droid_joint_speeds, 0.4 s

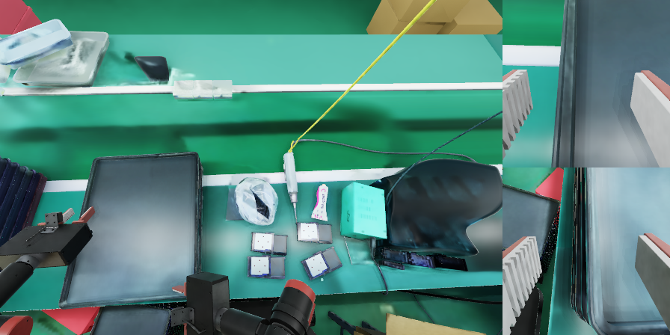R joints 135 -111 -124 -61 41 72 -54, 343 181 168, 11 72 -69, 98 4 19, 50. L joints -95 -80 96 -112 -3 67 -11, 563 471 165, 77 2 -64, 3 -100 1, 49. Camera 424 23 763, 40 -4 -91, -4 -100 3

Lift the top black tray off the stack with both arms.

[0.01, -0.01, 0.00, 0.02, 0.02, 0.00, -0.03, 0.53, -0.01, 0.00, 0.00, 0.01, 0.00, 0.00, 0.00, 0.41]
